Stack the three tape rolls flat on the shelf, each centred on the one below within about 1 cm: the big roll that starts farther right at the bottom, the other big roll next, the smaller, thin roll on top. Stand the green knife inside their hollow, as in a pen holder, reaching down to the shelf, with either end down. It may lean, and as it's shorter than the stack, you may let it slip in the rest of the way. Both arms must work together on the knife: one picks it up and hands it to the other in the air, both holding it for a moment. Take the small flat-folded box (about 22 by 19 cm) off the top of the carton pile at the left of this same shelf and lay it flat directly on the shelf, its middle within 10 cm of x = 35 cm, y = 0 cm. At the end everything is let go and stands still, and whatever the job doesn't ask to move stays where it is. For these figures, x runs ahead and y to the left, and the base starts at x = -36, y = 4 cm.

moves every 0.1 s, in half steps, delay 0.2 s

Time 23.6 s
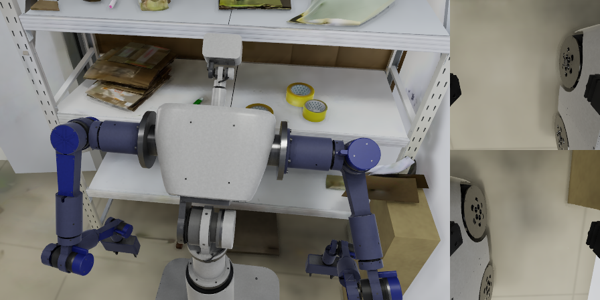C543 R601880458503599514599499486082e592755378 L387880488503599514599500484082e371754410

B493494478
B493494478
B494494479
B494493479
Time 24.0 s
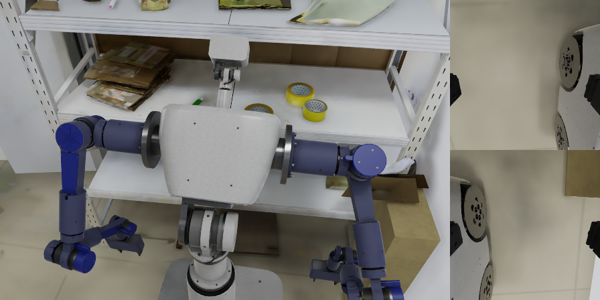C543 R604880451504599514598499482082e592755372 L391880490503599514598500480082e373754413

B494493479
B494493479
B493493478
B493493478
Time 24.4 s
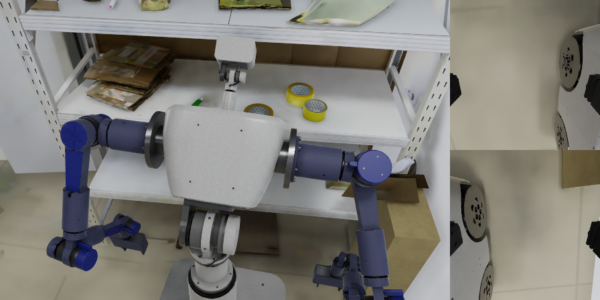C543 R607880444505599514597499478082e591755366 L396880492504599513597500476082e374754415

B493493478
B494494479
B494494479
B494494479
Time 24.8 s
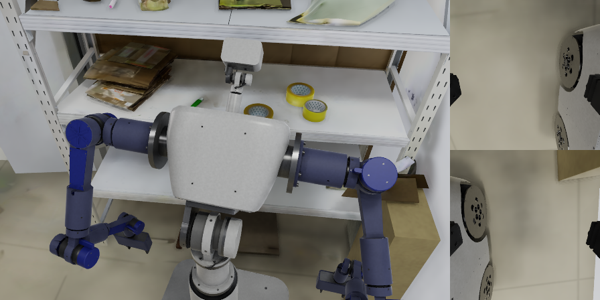C543 R609880438505599514597499474082e591755360 L400880493504599513596500473082e375754418

B494493479
B495495484
B497496490
B498498494
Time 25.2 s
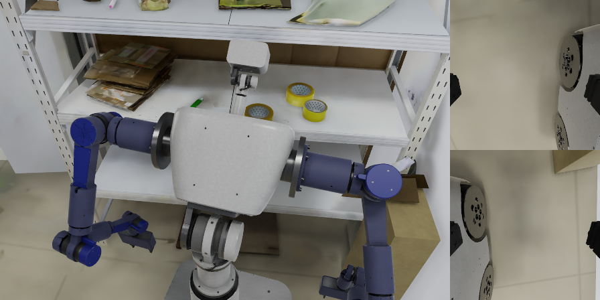C543 R611880432506599513596499470082e590755355 L404880495505599513595500469082e376754420

hold
hold
hold
hold
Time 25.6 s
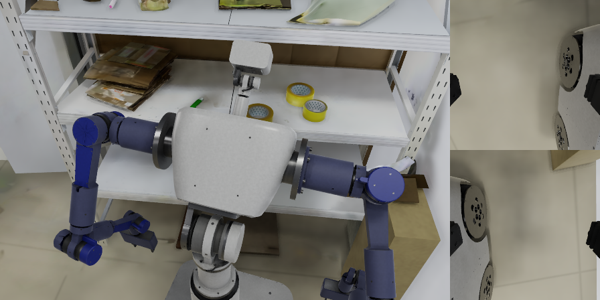C543 R611880429506599513595499469082e589755352 L406880495505599513595500468082e376753421

hold
R483470531506492500500 L514464517509508495493
R468440563515486500500 L528430533518514490493
R463430573516482499493 L529422533522516489490
R462430571516482499493 L531422532522518489492
R461430574516482499493 L531420532520518489489
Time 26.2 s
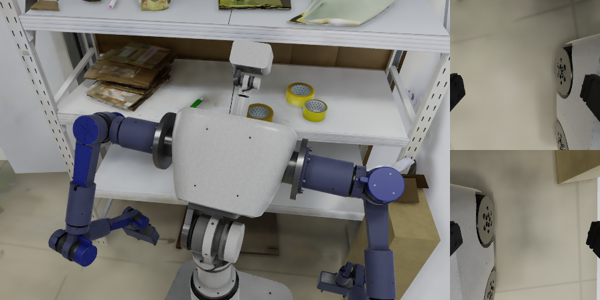C543 R606870440504597522597501477079e589754351 L411868502512596523592498460073e373749418

R463430573516482499495 L531420532520518489492
R463430573517484501494 L531420532519518488490
R462430571517484501500 L531420532519518488493
R463430573516482499495 L531420530518518490492
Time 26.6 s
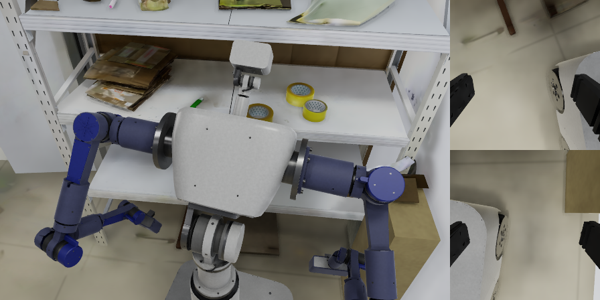C543 R599857453502595532599502488071e589753351 L417853508523591534586498449062e366743416

R463430573516482499500 L532418527516520491494
R461428574517482501495 L534418527513520489493
R460428572517482501500 L533418525511520490495
R459426568519482500495 L535416522511522490495
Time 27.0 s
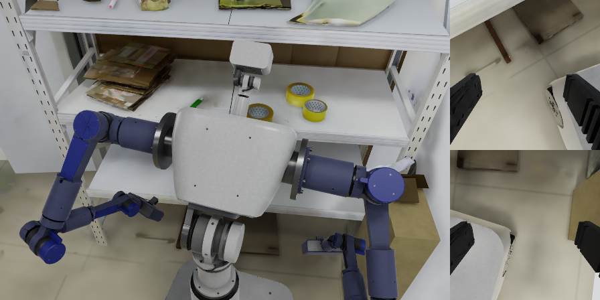C543 R590842469497590544600503502065e591755353 L425836515535584541578498437053e356737418

R456424567519482500500 L534416521510524491500
R453424562518484503500 L535418518508524493500
R452420560518484505500 L535416518506524494500
R450420554518482505500 L537414515506524492500
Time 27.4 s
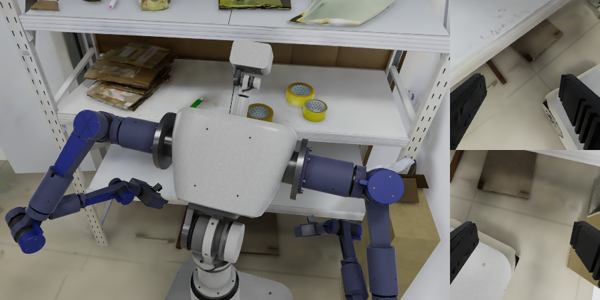C543 R581827483490583554599502515060e594758357 L432818519548578540566498425047e343732427

R450418552518482505500 L535416516506526494500
R446418547519484506500 L537416515504526494500
R445416543519484506500 L535414516504526494500
R441416538520482508500 L535414516504526494500
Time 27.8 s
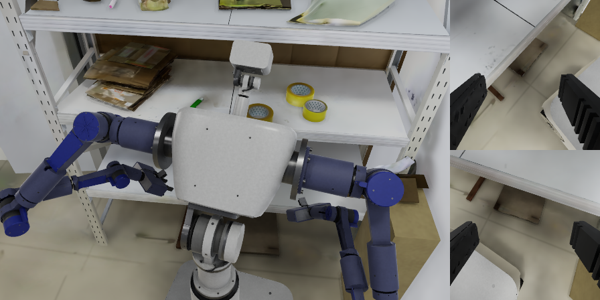C543 R571809494479575563596503528060e597762363 L440800522559574533551498414047e332728443

R440414536520482508500 L537416515504526494500
R442414534520484508500 L535416518504524494500
R441414532520484510500 L535414518504524494500
R439414532520484510500 L534414521506520494500
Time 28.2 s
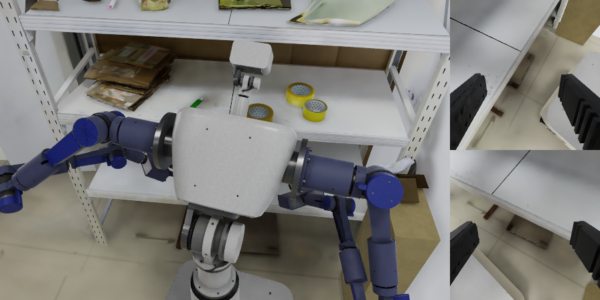C543 R558792502467564569591503541060e600765369 L448782525568570523534498406047e324724464

R439412532520484508500 L533414523506518494500
R439412532520482510500 L534414527504512494500
R441414532520482510500 L533412531504506494500
R442414534518482509500 L532412534506502492500
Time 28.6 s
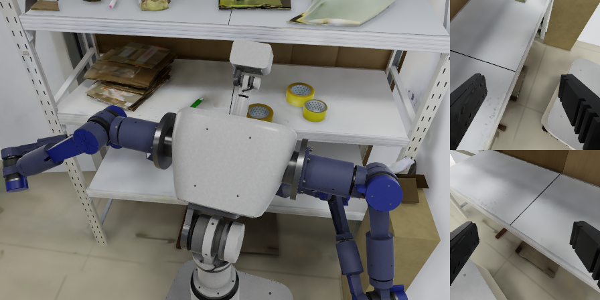C543 R544771510452549573584503554060e601770381 L456762530574566515520500402047e323723484

R442412534515480508500 L531414536506498494500
R446408534512478505500 L529416539504494494500
R448408534509474503500 L530414541504490494500
R448406536505470503500 L529414543504486494500
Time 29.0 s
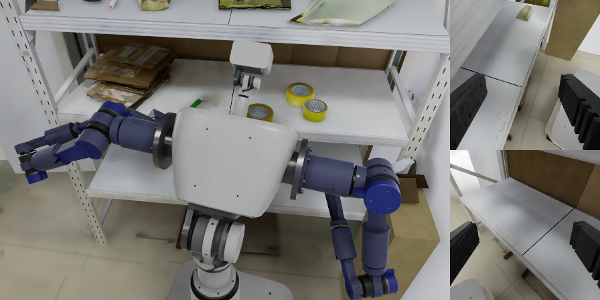C543 R532753517439538570575500566060e600774400 L463744537576562518521502402047e330729500

R451406537502470499500 L529414545506484494500
R455404538501468497500 L527416546506482494500
R455404538501466496500e498454682 L526416546506480494500
R456404540499464496500e494436676 L526416546506480494500
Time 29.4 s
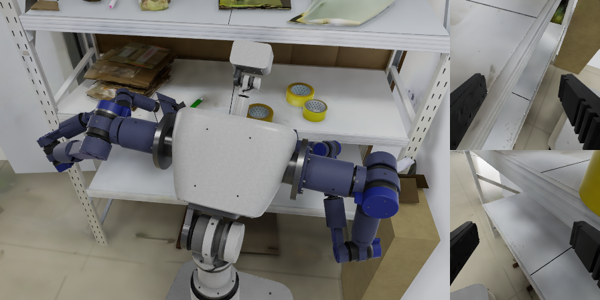C543 R522737523426537557561500579060e598774429 L468729544576559527532502405047e341733516

R457404537499464496500 L527416546504480494500
R475442521499480498500 L517450526503488497500e559486565
R494480506 L506482506
hold
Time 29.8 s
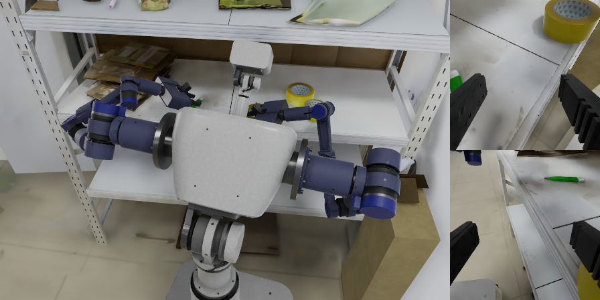C543 R514718531416539537540500591060e596763461 L472713553573556539546503411047e355732535

hold
hold
R549510572498518494500e515488520
R654522696491554484500e542466552
R688516710491562484500e548458558
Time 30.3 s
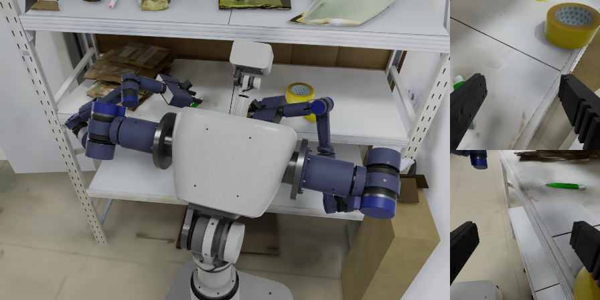C543 R515717533416540538541500591060e596761465 L473712554573555540546503411047e358731538

R602502601498532492500e526478527
R523500520500506500500
hold
hold
